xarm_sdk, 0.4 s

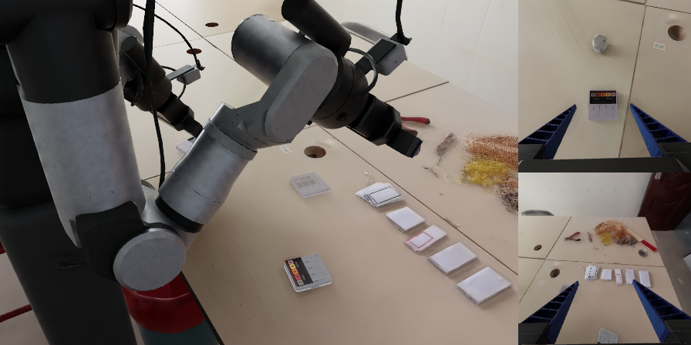R 440 -226 236, 81 10 -58, 12 -99 -1, 103. L 279 223 44, 56 14 -82, 26 -97 1, 103. Camera -47 -659 623, 40 69 -60, 87 -50 0
right.set_servo_cartesian([440.2, -226.1, 236.4, -178.6, -54.7, 5.6])
right.set_gripper_position(850)
left.set_servo_cartesian([279.0, 222.9, 44.4, 179.6, -35.0, 15.2])
left.set_gripper_position(850)

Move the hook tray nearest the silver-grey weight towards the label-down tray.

left.set_servo_cartesian([278.1, 224.3, 24.7, 179.8, -34.9, 15.1])
left.set_gripper_position(712)
